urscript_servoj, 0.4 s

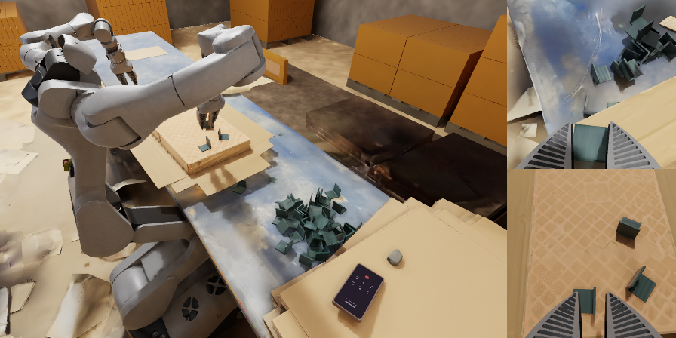R joints 44 -26 -104 -113 97 -54 13, 374 131 233, -1 41 -91, 100 1 0, 29. L joints 157 70 -91 -72 -147 53 60, 243 798 187, 22 30 -93, 93 -35 10, 39. Camera -17 -832 839, 42 65 -63, 84 -54 0
servoj([0.7722, -0.4461, -1.8115, -1.9690, 1.7013, -0.9467, 0.2241]) # right
rq_move(194) # right
servoj([2.7314, 1.2298, -1.5843, -1.2621, -2.5672, 0.9215, 1.0557]) # left
rq_move(171) # left

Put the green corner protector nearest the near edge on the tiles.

rq_move(191) # right
servoj([2.7487, 1.1297, -1.6186, -1.5304, -2.4783, 0.9484, 0.9727]) # left
rq_move(182) # left
